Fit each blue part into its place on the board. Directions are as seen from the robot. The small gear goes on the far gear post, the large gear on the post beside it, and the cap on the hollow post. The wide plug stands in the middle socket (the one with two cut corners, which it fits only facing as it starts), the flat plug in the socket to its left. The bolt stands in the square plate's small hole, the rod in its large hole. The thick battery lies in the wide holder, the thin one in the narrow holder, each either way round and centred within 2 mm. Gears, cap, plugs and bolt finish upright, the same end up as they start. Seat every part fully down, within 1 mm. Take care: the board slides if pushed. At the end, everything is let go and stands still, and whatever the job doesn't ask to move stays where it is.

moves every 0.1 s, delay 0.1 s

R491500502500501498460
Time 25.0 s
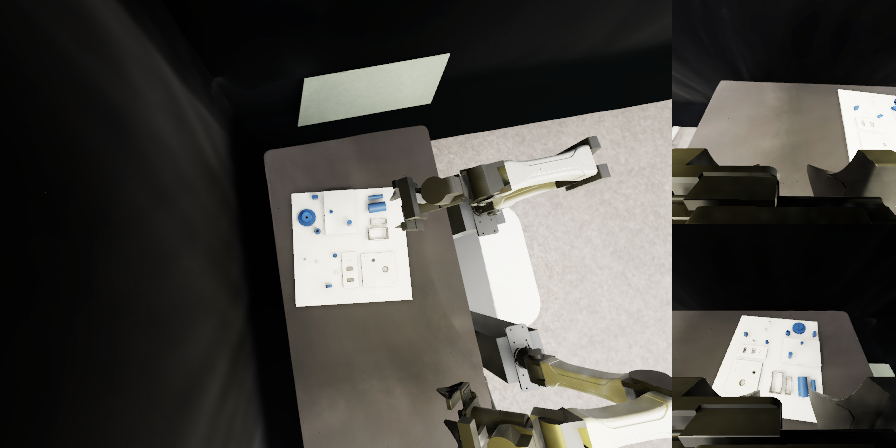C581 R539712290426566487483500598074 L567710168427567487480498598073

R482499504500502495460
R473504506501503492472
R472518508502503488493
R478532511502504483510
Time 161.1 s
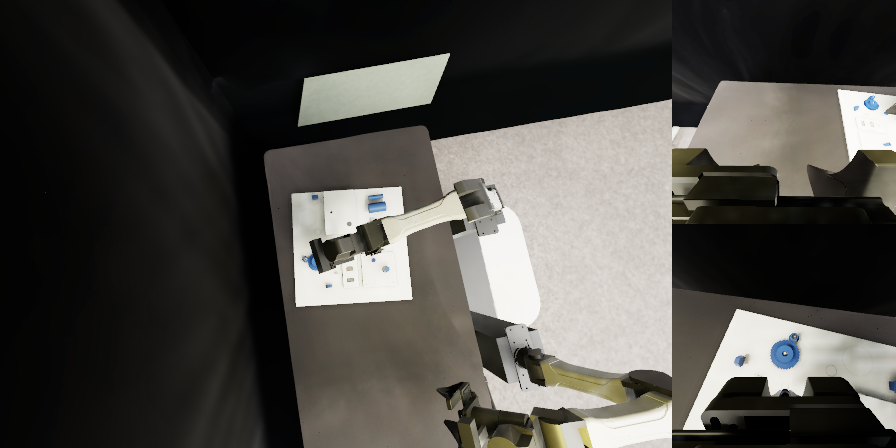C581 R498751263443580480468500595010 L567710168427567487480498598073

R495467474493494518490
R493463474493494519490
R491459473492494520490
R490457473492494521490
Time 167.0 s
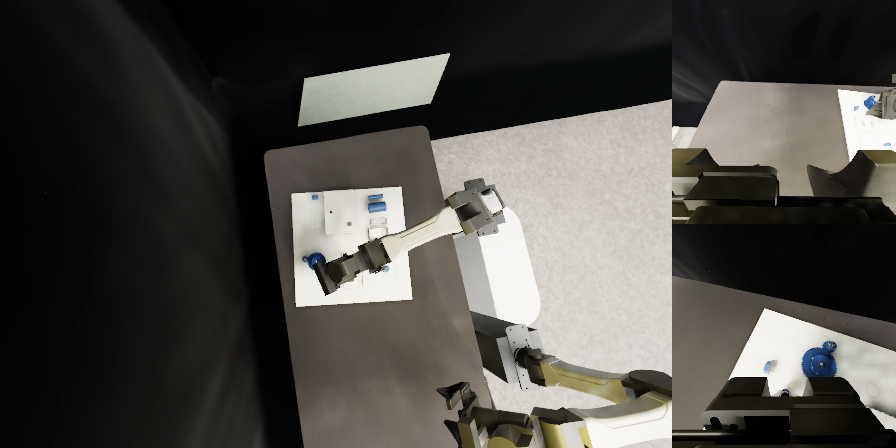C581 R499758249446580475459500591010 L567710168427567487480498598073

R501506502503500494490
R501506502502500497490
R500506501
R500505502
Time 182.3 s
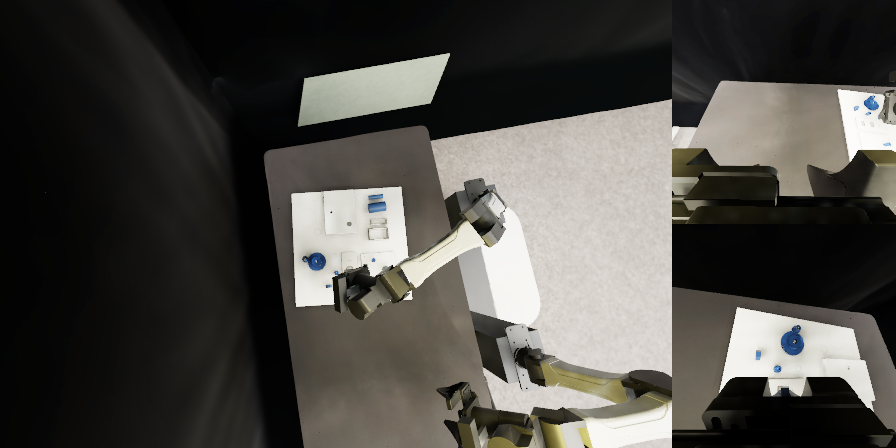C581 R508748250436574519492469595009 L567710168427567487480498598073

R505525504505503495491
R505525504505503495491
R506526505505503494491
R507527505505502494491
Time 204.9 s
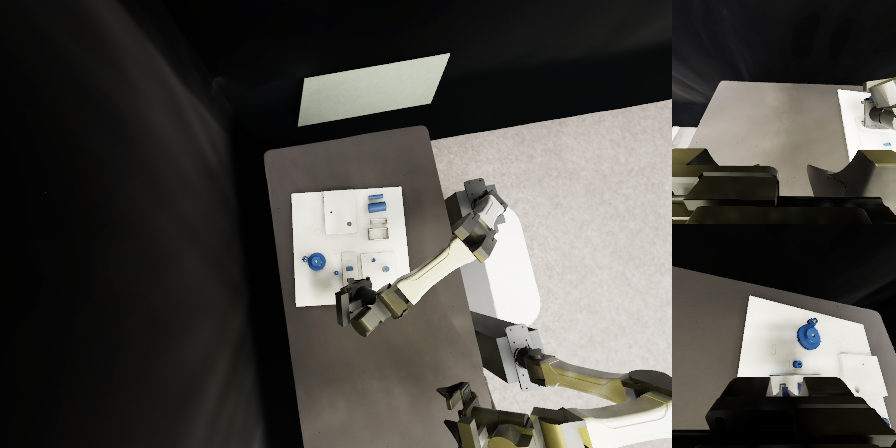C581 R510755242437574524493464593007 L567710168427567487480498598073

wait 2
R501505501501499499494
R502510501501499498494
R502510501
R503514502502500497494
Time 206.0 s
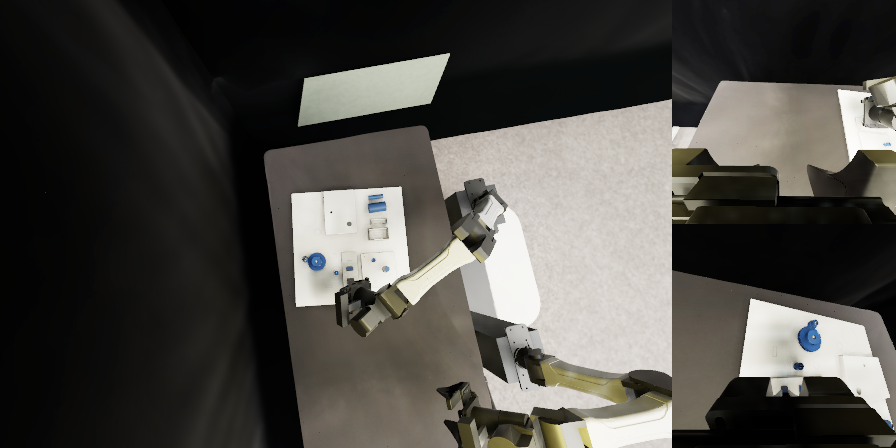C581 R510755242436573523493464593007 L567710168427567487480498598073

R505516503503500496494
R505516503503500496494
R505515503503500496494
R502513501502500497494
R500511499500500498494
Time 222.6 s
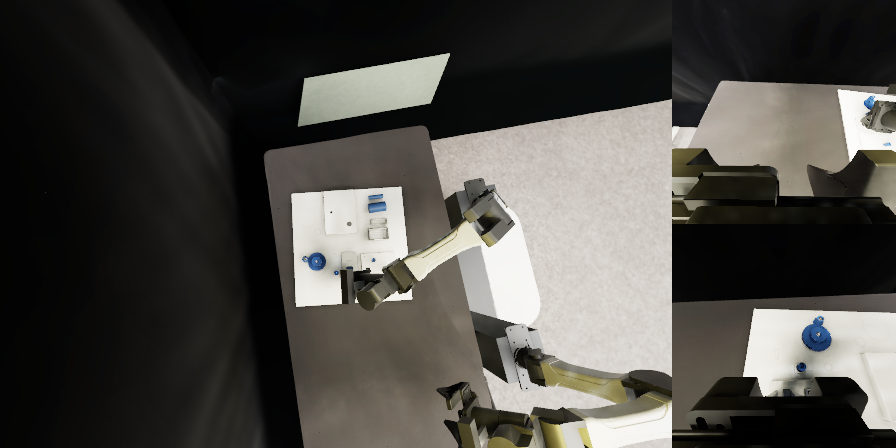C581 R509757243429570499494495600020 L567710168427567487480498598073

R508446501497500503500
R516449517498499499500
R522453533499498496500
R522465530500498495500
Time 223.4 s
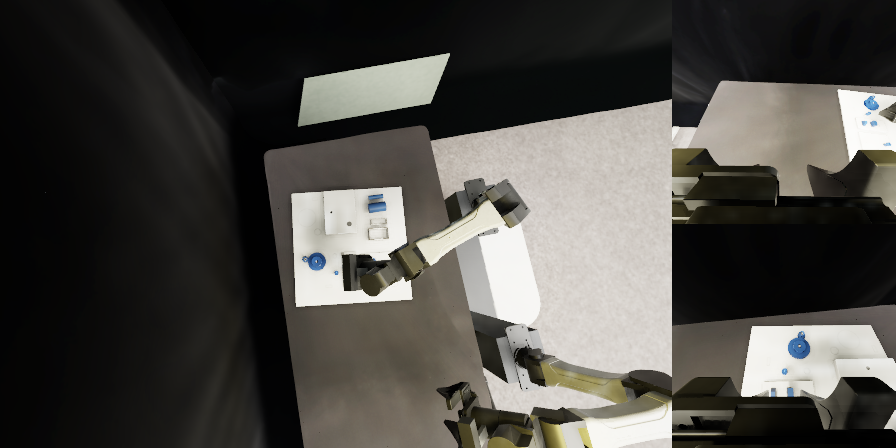C581 R511743254430571497495499600044 L567710168427567487480498598073

R533497538503494489500
R533494538502493489500
R537494545502493488500
R537495551502494488500
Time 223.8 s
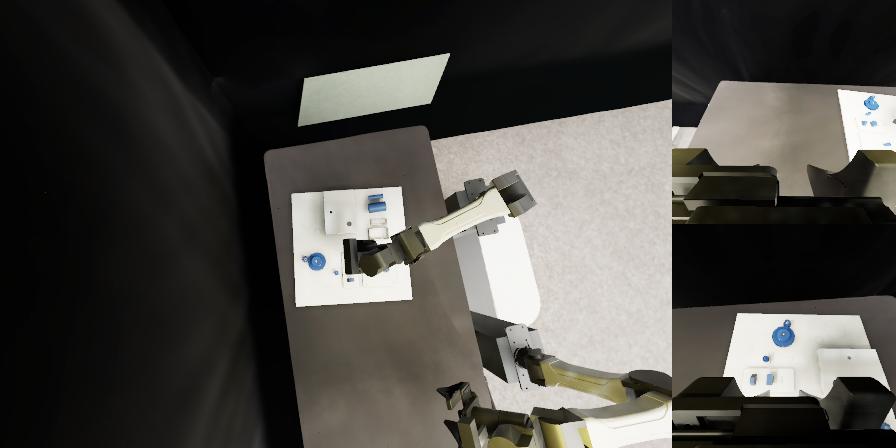C581 R515742265435576497492498600044 L567710168427567487480498598073

R538496551502494488500
R540498548502493487500
R541500546501492487500
R542501545501492487500
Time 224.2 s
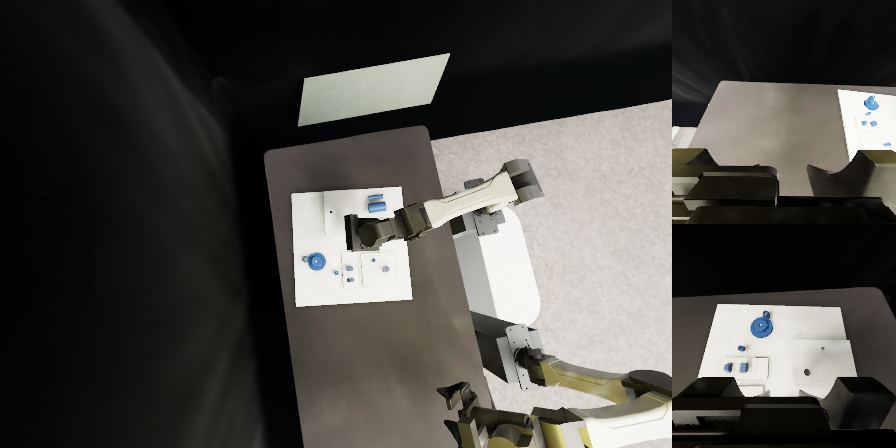C581 R519741280440580497491497600044 L567710168427567487480498598073

R543502545501492488500
R540501544501493490500
R538500543501493492500
R533499532500493493500
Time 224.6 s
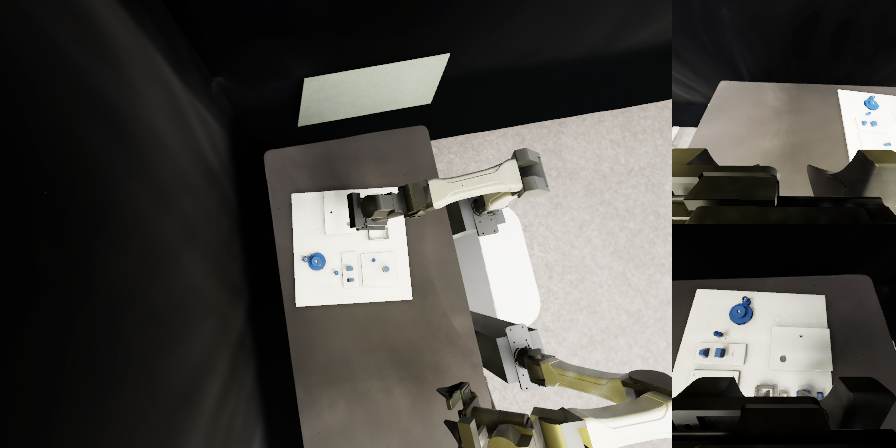C581 R523742294445584497490497599044 L567710168427567487480498598073

R530501526500493495500
R528503521500493497500
R528510514499494494500
R523514507499495493500
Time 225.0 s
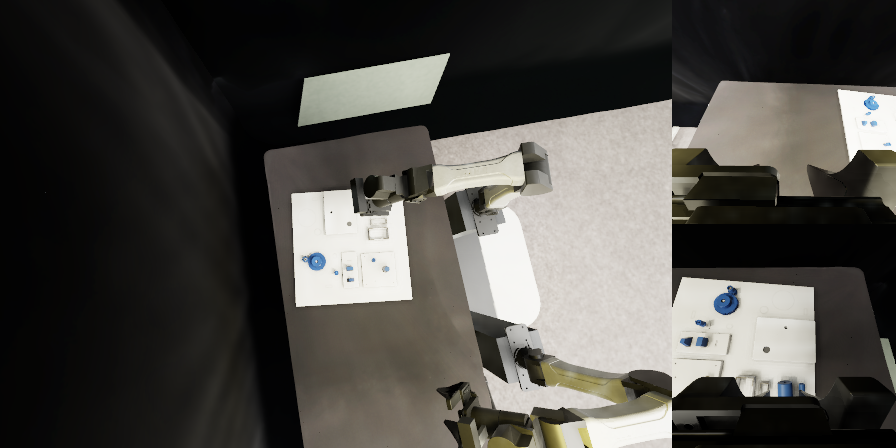C581 R528744305448586497487496599044 L567710168427567487480498598073

R519516500499496492500
R520520497499496491500
R521522498499497490500
R522523498499497489500
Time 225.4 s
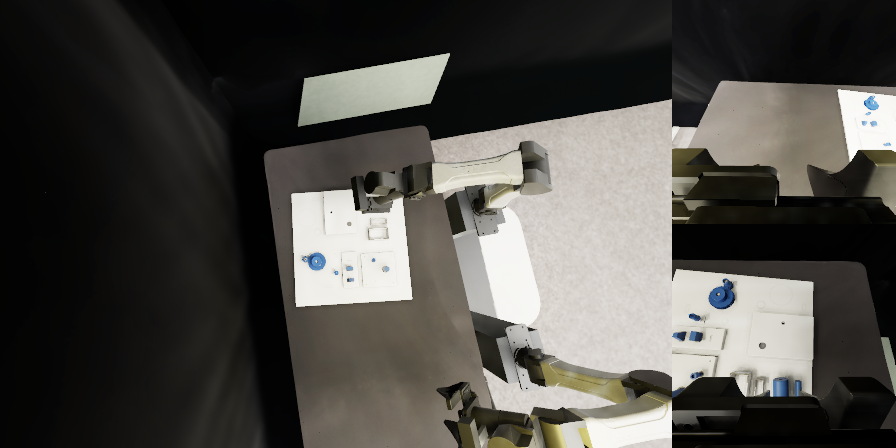C581 R528746305450587496486496599044 L567710168427567487480498598073

R522521497498497489500
R521517497498498490500
R522516498498498490500
R523516498499498490500
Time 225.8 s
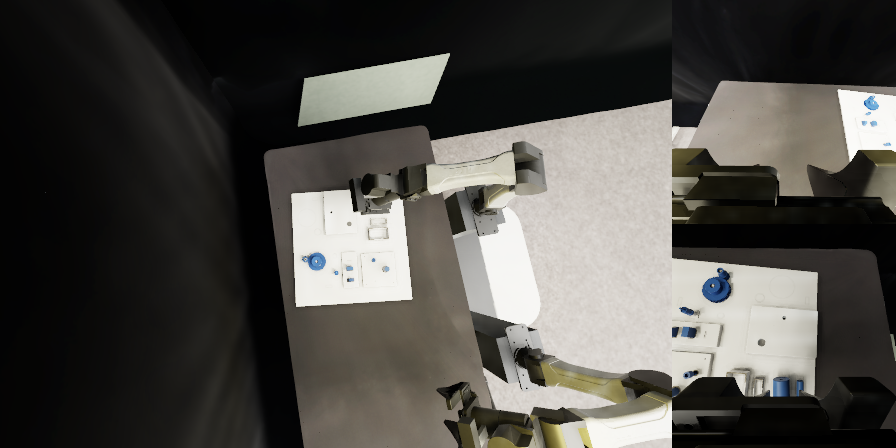C581 R529749305453588496486497599044 L567710168427567487480498598073

R523514498499498490500
R524514498499498490500
R525514498499498490500
R524512498499498490500
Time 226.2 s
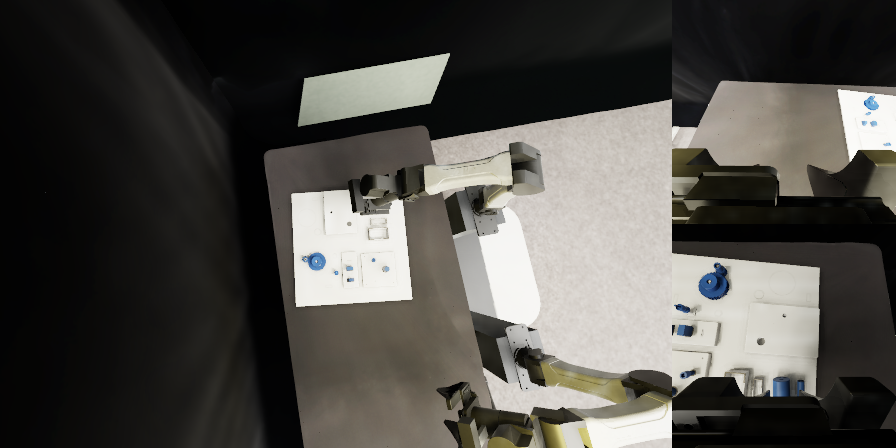C581 R529750305455589496486497599044 L567710168427567487480498598073

R524512498499498491500
R524511498499498491500
R524510498499498491500
R523510498499498491500
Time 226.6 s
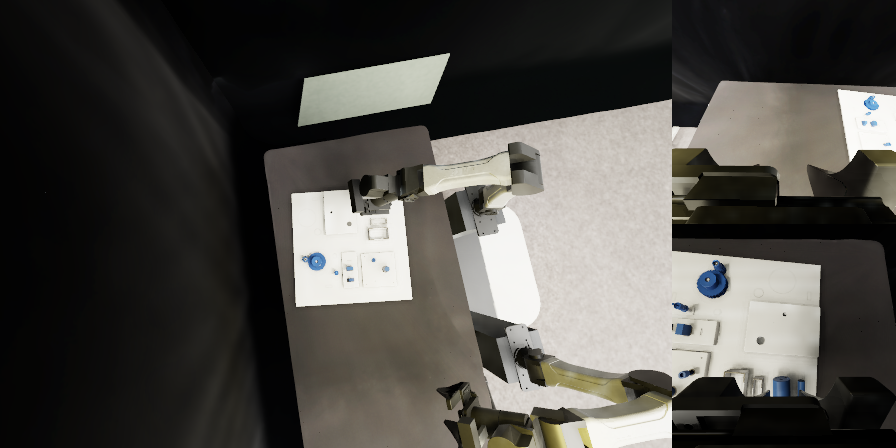C581 R529751305456589496486497599044 L567710168427567487480498598073

R523510498499498491500
R521509498499498492500
R516506498499498495500
R509502499
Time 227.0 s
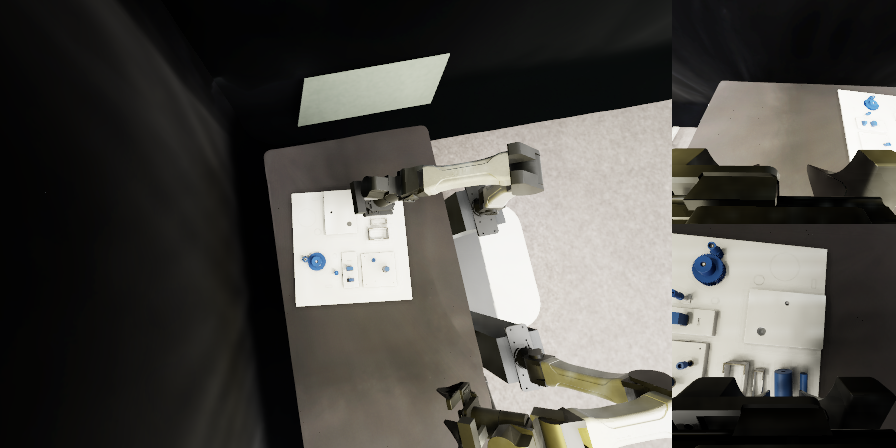C581 R534753305462592495484499599044 L567710168427567487480498598073

R502497499
R497494500
R496494500
R496494501
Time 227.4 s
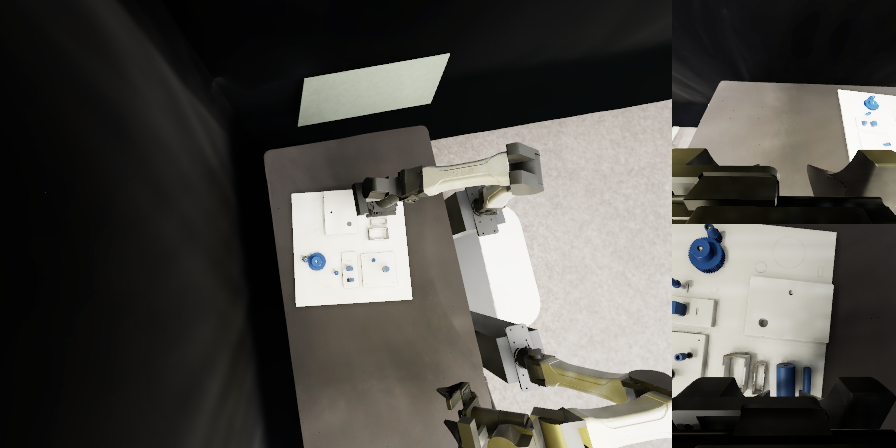C581 R536755304465593494483500599044 L567710168427567487480498598073

R496494501
R496494501
R496495501
R497497501
R497498501
R497499501
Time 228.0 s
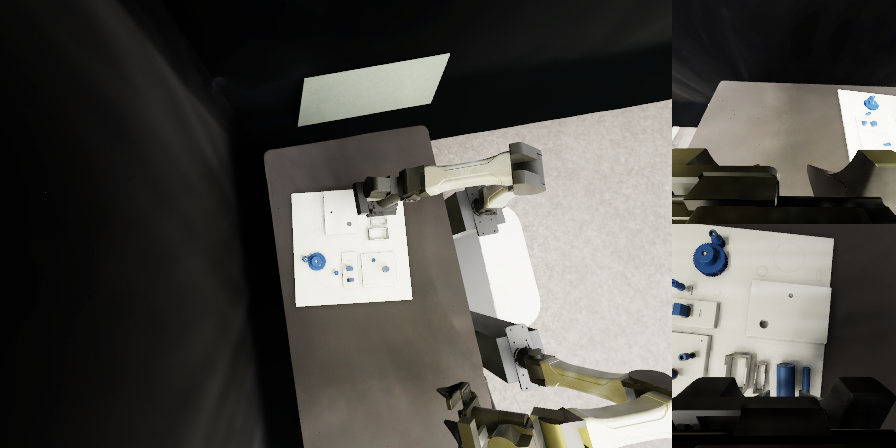C581 R536753304463593494483500599044 L567710168427567487480498598073

R497499500
R497499500
R497499500
R497499500
R498499500
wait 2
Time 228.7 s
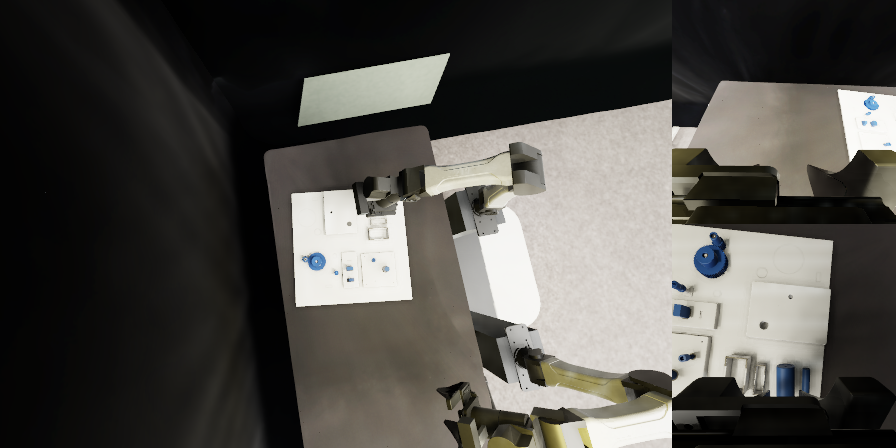C581 R535753304462592494483499599044 L567710168427567487480498598073

hold
R493500500500500502500
R487500500500500505500
R484502500500500507500
R483505500500500507500
R491510500500500503500
R499516500500500498500
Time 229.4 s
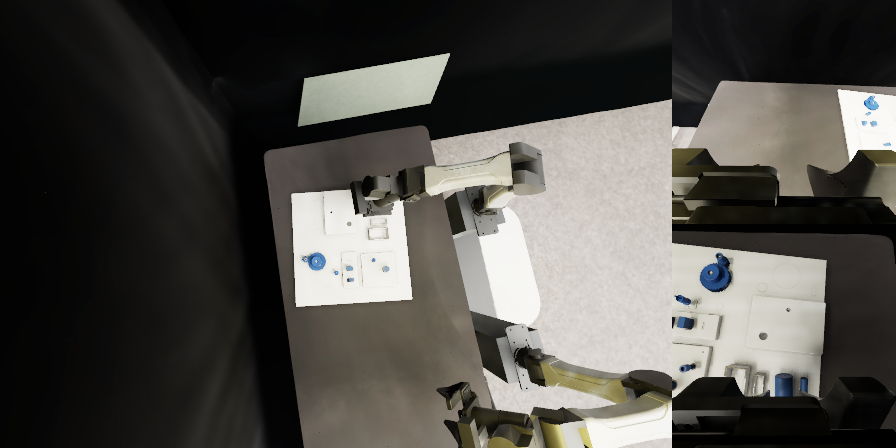C581 R530752304455589494483498599044 L567710168427567487480498598073

R505517500500500496500
R508520500500500494500
R510522500500500492500
R511523500500500491500
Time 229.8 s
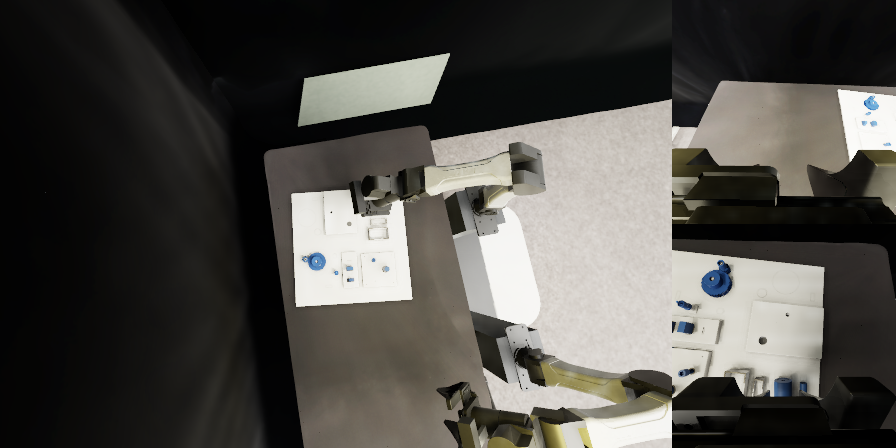C581 R529752304453588494483498599044 L567710168427567487480498598073

R513525500500500490500
R515527500500500489500
R515526500500500489500
R514524500500500490500
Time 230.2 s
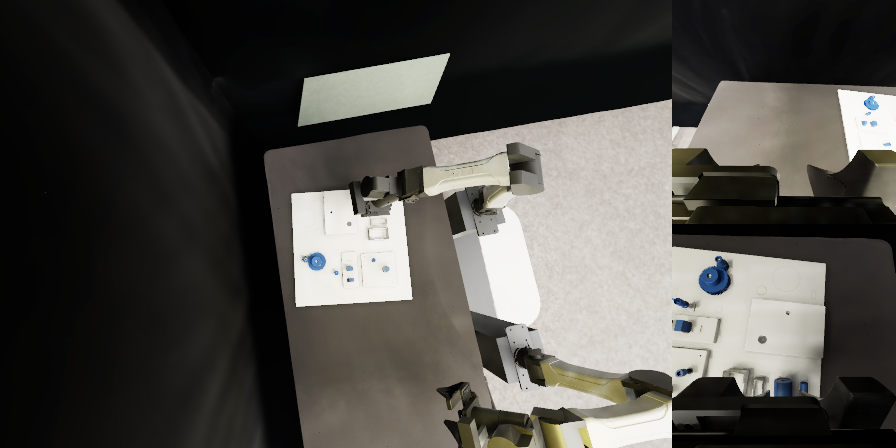C581 R529754304455589494483498599044 L567710168427567487480498598073

R514522500500500490500
R514521500500500491500
R514521500500500491500
R514521500500500491500
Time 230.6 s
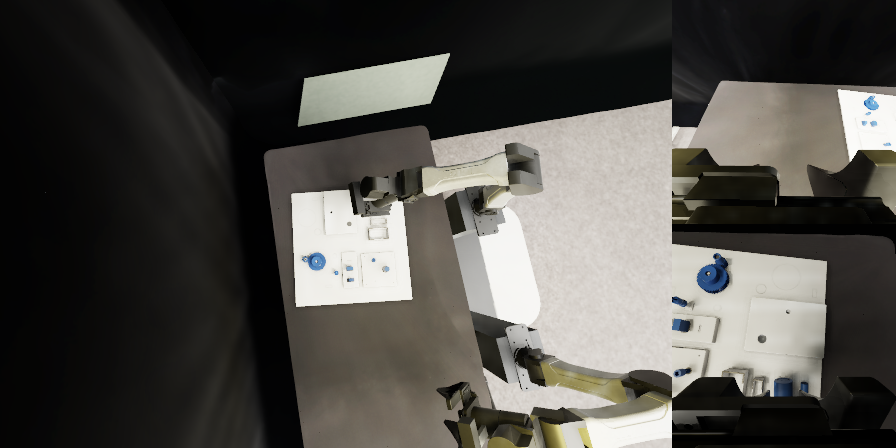C581 R530754304456589494483498599044 L567710168427567487480498598073

R513519500500500491500
R510512500500500494500
R506504500500500497500
R503499500
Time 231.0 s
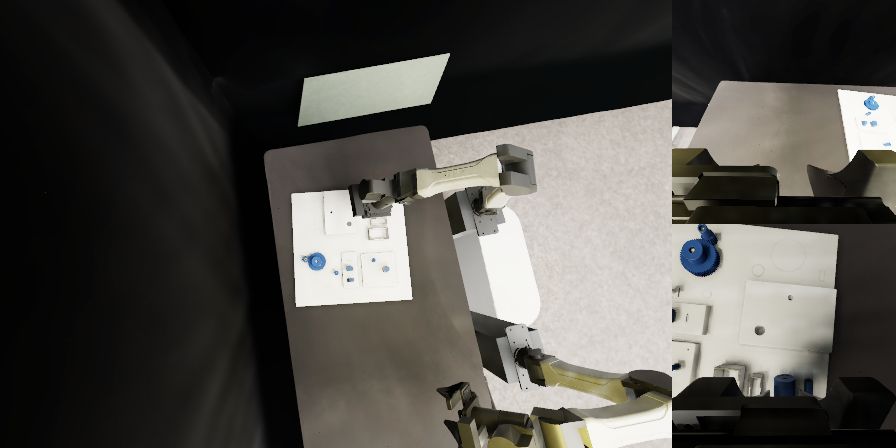C581 R533760304463593494483500599044 L567710168427567487480498598073

hold
hold
R499498500
R499498500
R499498500
R499498500
R499498500
R499498500
R499498500
R499498500
hold
R499498500
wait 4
R499499500500500500460
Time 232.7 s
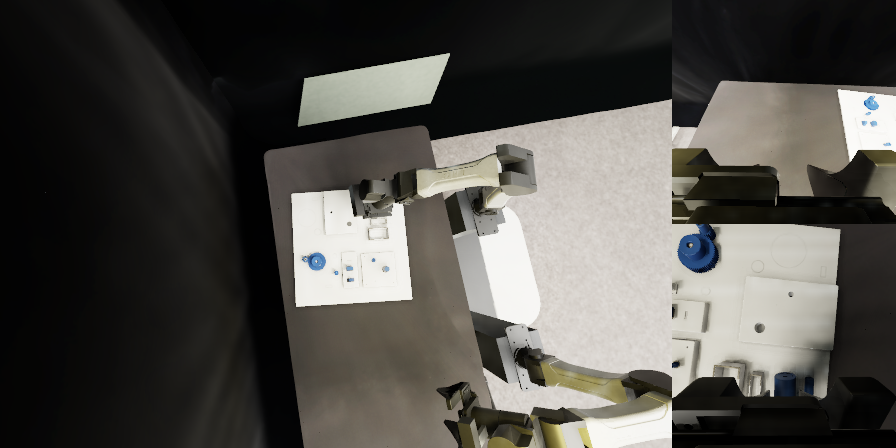C581 R533760304463593494483500599044 L567710168427567487480498598073

R499499500500500500460
R499499500500500500470
R499499500500500500472
R499499500500500500472
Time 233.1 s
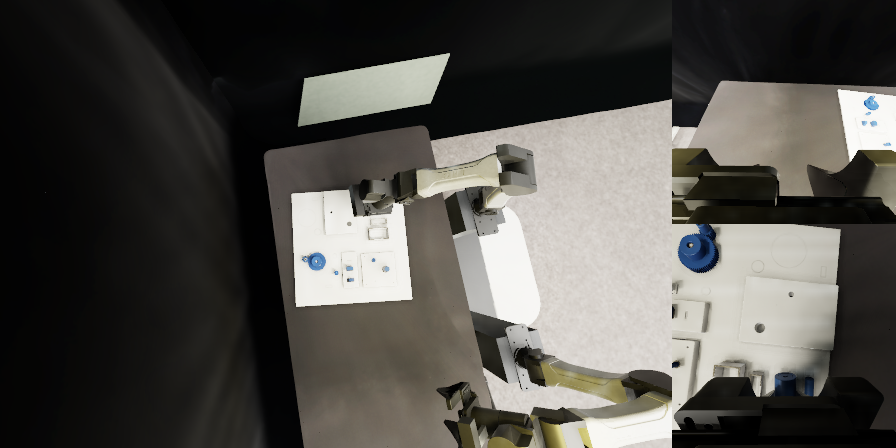C581 R533760304463593494483500599029 L567710168427567487480498598073

R499498500500500500472
R497490500500500502490
R494482500500500504490
R493472500500500506490
R490464500500500508490
R489463497500501506490
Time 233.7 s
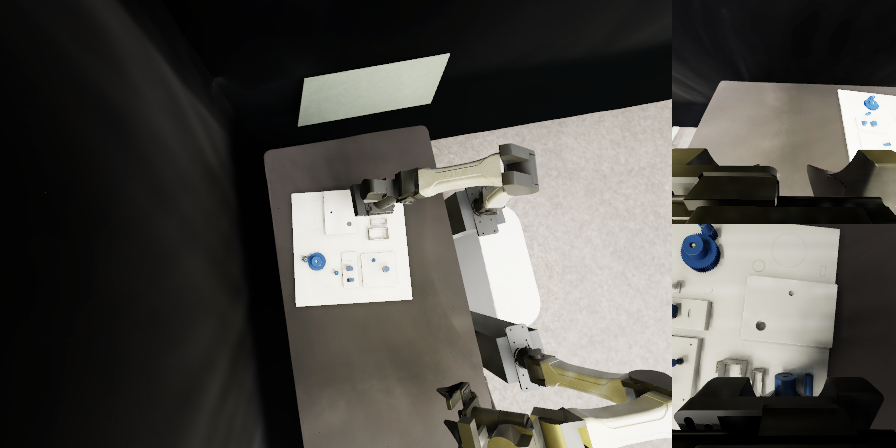C581 R534757304463593494483500599029 L567710168427567487480498598073

R491467494500501503490
R495478488500502498490
R500488483500503493490
R502494477500504490490
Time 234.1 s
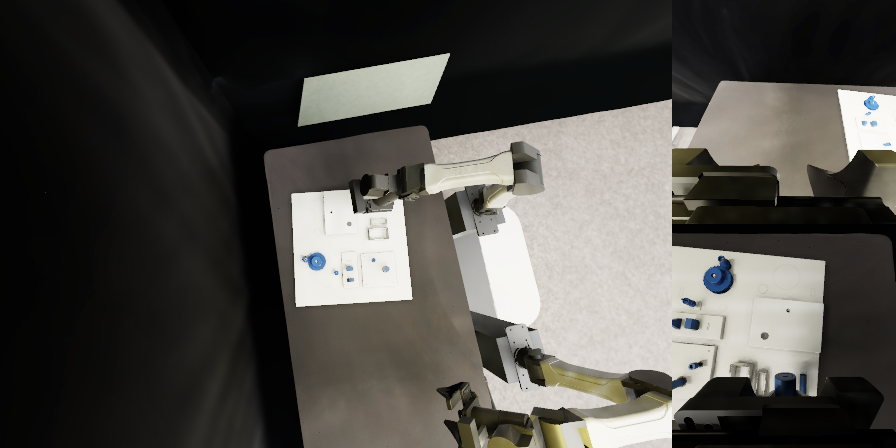C581 R531748304459591494484500599029 L567710168427567487480498598073

R502500473500505489490
R503504473501506487490
R504505474502507487490
R502503472502507488490
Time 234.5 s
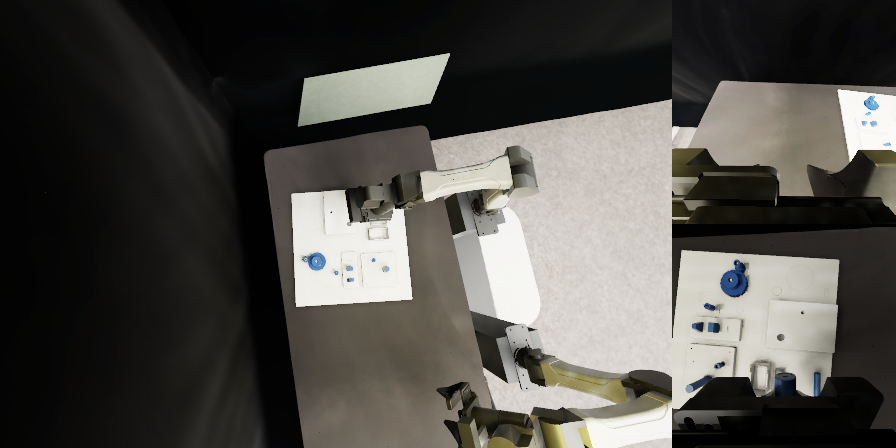C581 R531744294468594492486504599029 L567710168427567487480498598073

R502502470502507489490
R502504478503506491490
R502508481503506493490
R501511484503505494490
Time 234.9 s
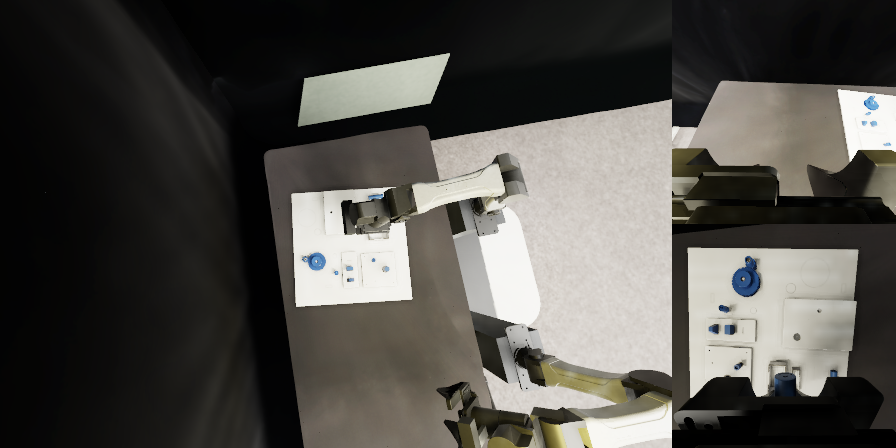C581 R532743286474596492489505599029 L567710168427567487480498598073

R499512484503505495490
R497514488504503496490
R497515493504503496490
R497514498504502497490
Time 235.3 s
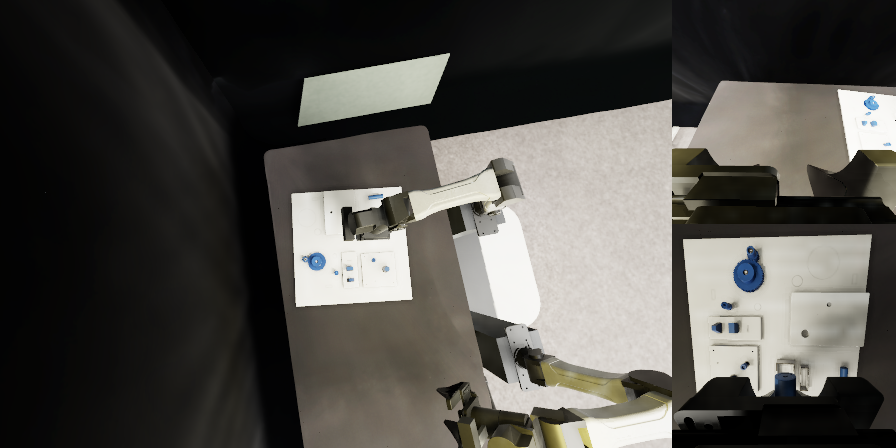C581 R533745282478597493492505600029 L567710168427567487480498598073

R497514500504502497490
R497514500504501497490
R498515500504501496490
R499517500504501496490
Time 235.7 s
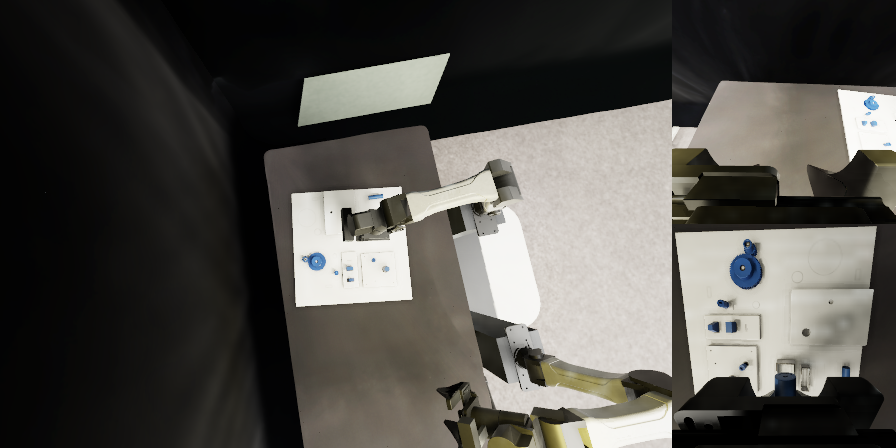C581 R533747282479598494492505600029 L567710168427567487480498598073

R500517500504501496490
R499514500504501497490
R499513500504501497490
R499513500504501497490
R499513500504501497490
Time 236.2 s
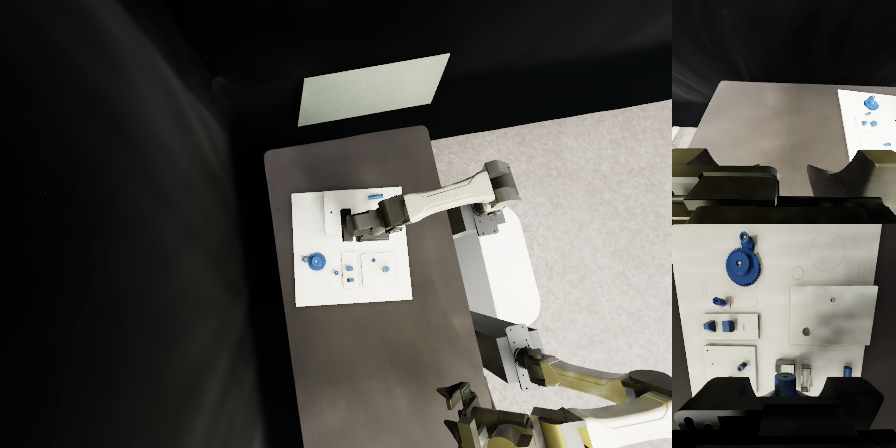C581 R533748282481598494492504600029 L567710168427567487480498598073

R499512500504501497490
R499512500504501497490
R499510499503501498490
R498504498
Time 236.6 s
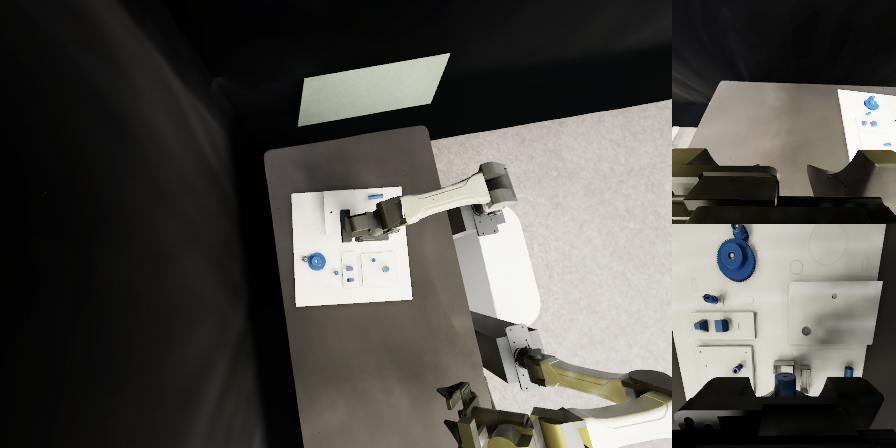C581 R534751283484599497493502600029 L567710168427567487480498598073

R497498498
R497497499
R497497500
R498498500
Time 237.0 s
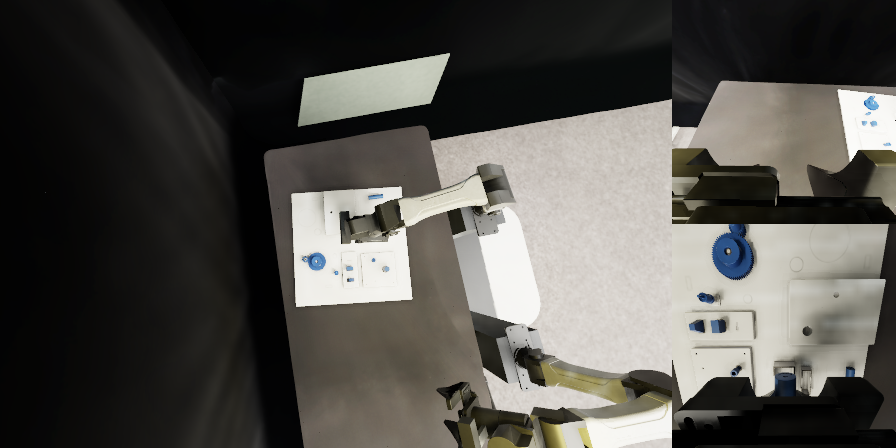C581 R533751282484599498494501600029 L567710168427567487480498598073

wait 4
R500505499500500498490
R499510499500500497490
R500513499501500496490
R503515499501500495490
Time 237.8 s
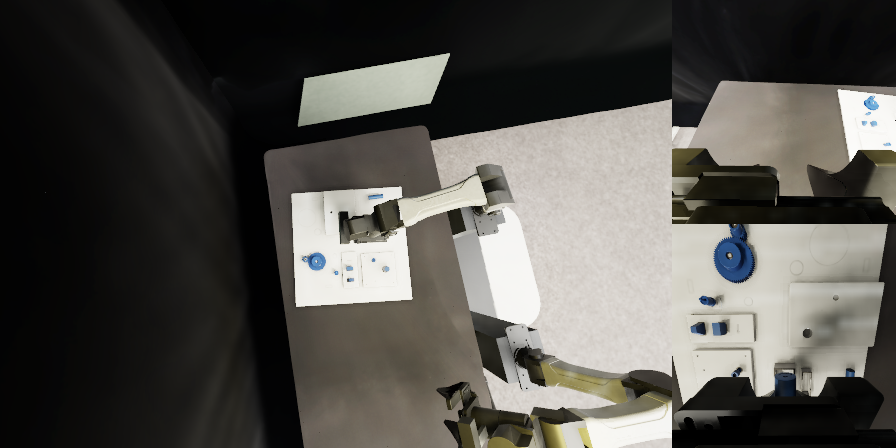C581 R533752282484599498494501600029 L567710168427567487480498598073

R503511500501500496490
R502506500
R502503499
R502502499
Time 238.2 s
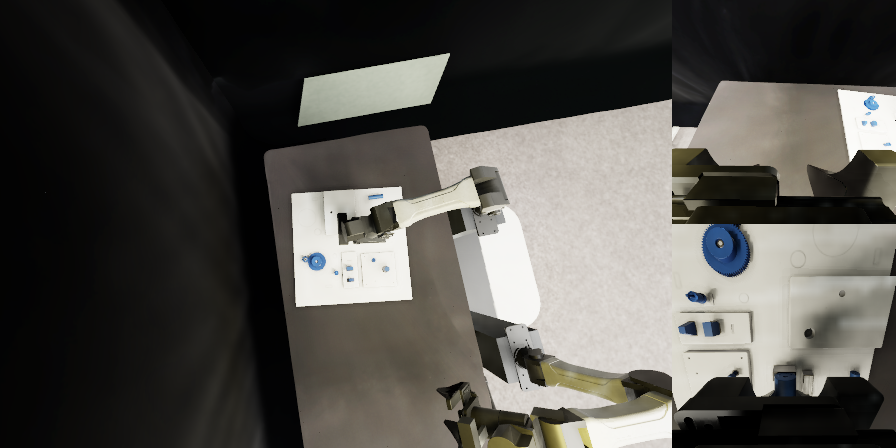C581 R533754282486599499494500600029 L567710168427567487480498598073

R499503499
R495503499
R491503499
R488503499
R487504499499500504490
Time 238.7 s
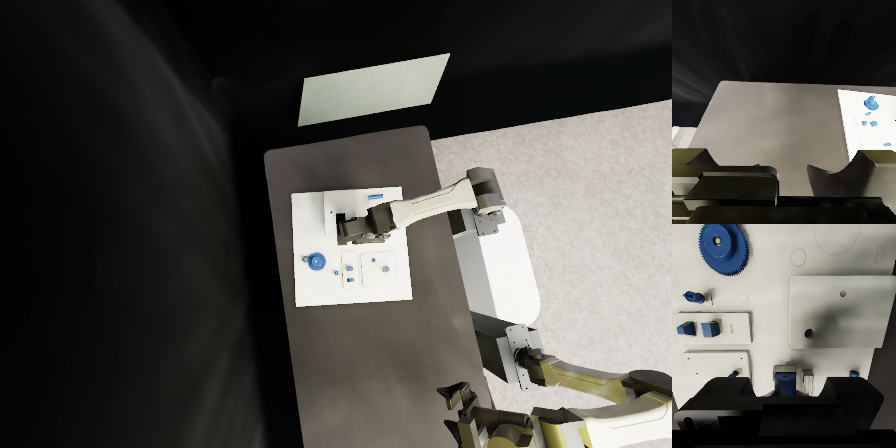C581 R533754282490600500494500600029 L567710168427567487480498598073

R487505498499500509490
R487507498498500514490
R488509499498500519490
R487505499498500523490
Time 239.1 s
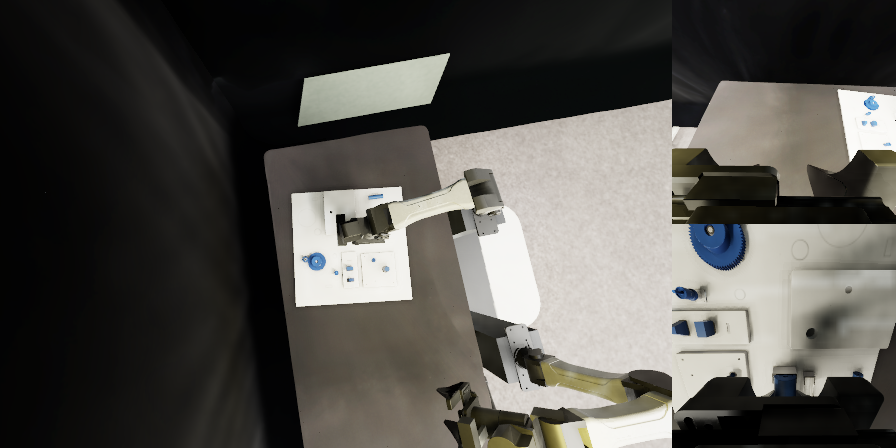C581 R534757282490599500494500600029 L567710168427567487480498598073

R485498499498501524490
R485497499498501520490
R488498499499501516490
R491500499499501514490
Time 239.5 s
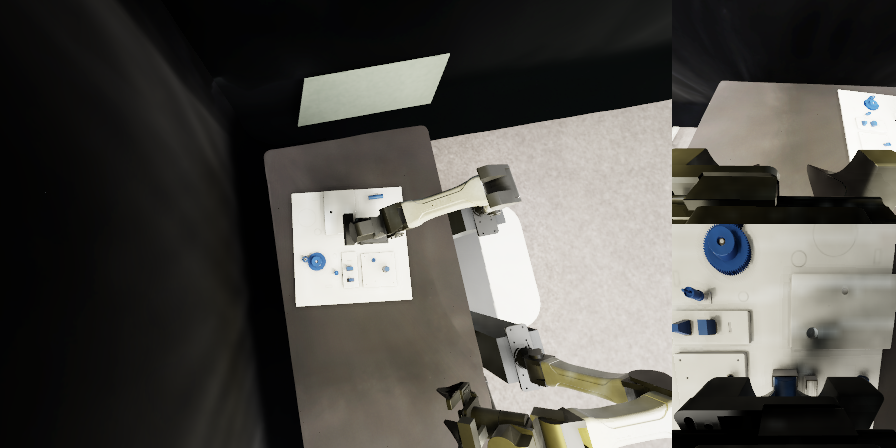C581 R534759282476597498493500600029 L567710168427567487480498598073

R492501499499501513490
R492501499499501511490
R492501499499501509490
R492501499499501507490
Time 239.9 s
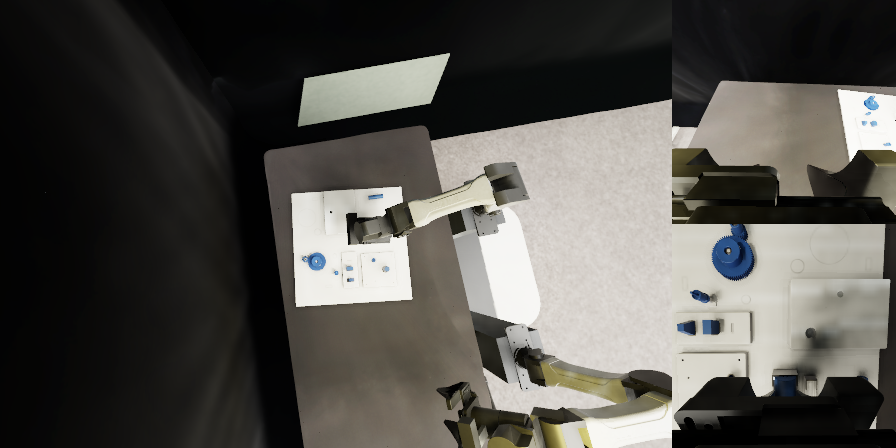C581 R534759282470595498493500600029 L567710168427567487480498598073

R492501499499501507490
R492501499499501507490
R492501499499500506490
R492501499499500505490
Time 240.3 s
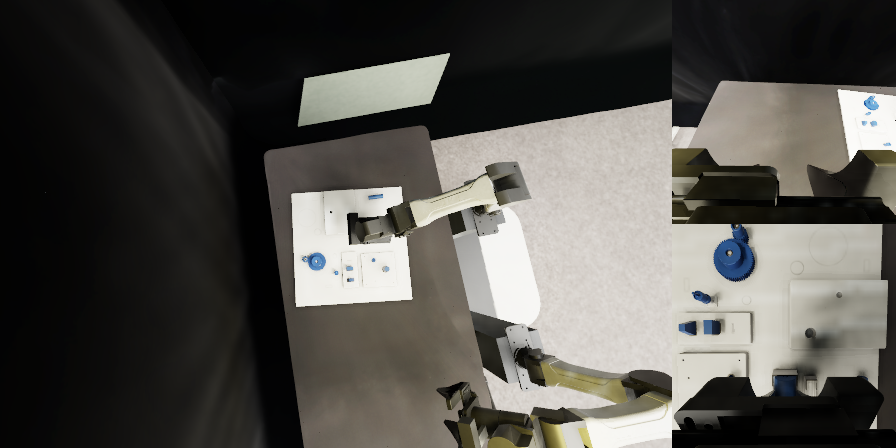C581 R534759282469595498494500600029 L567710168427567487480498598073

R492501499499500505490
R496499500500500503490
R499497500500500500490
R499496500500500500517
R499495500500500500517
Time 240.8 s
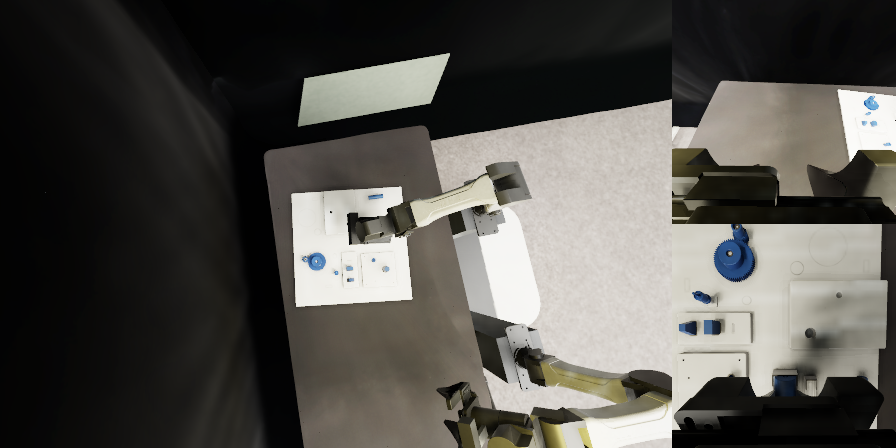C581 R534759282469595498494500600029 L567710168427567487480498598073

R499493500500500500516
R499492497
R498480496497499502500
R497469495497499504500
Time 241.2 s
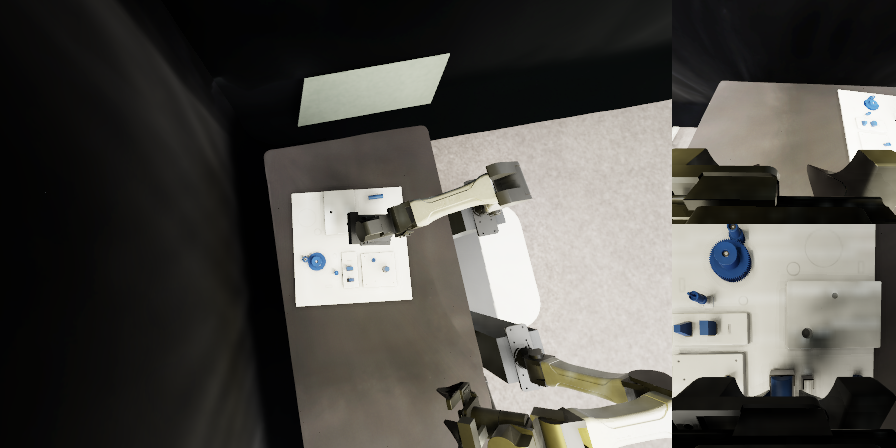C581 R533759283468595500494498600044 L567710168427567487480498598073

R495456494496499506500
R495446494495499508500
R498453510496498508500
R503465526498497507500
